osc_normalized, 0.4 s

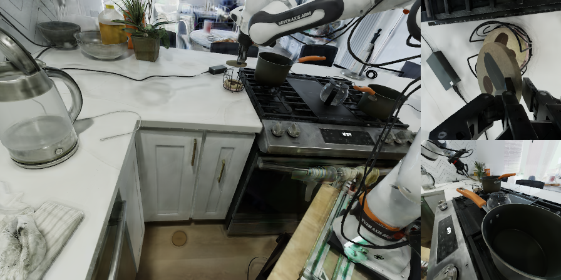R 712 -176 174, 31 -37 -88, -59 65 -48, 13. Camera 196 629 465, 46 -62 -63, -72 -68 14

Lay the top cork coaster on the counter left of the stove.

[-0.192, 0.303, -0.057, -0.127, -0.120, 0.073, 1.00]
